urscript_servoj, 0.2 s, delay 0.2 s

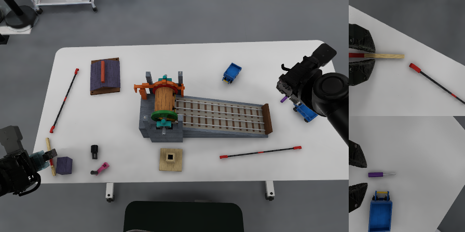R joints -52 -45 53 -74 -127 18 -76, 561 -380 70, 24 -27 -93, -75 -66 0, 28. L joints -33 92 -74 -113 113 4 34, 350 487 16, 44 18 -88, 39 -92 1, 13. Camera 146 -4 860, 39 4 -92, 2 -100 -4
servoj([-0.9075, -0.7920, 0.9246, -1.2865, -2.2243, 0.3060, -1.3347]) # right
rq_move(179) # right
servoj([-0.5678, 1.6056, -1.2990, -1.9679, 1.9799, 0.0636, 0.5987]) # left
rq_move(219) # left

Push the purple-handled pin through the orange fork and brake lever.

rq_move(178) # right
servoj([-0.5722, 1.6202, -1.2940, -1.9829, 1.9882, 0.0696, 0.6023]) # left
rq_move(255) # left
